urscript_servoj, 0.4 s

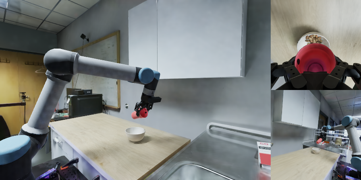R joints -212 -67 76 -89 -70 64, 634 -136 369, 4 37 -93, -99 12 0, 67. Camera -36 -699 579, 73 68 -5, 68 -73 0
servoj([-3.6945, -1.1758, 1.3273, -1.5526, -1.2272, 1.1107])
rq_move(54)

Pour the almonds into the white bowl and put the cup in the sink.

servoj([-3.7758, -1.0706, 1.3440, -1.8289, -1.6242, 1.1419])
rq_move(174)
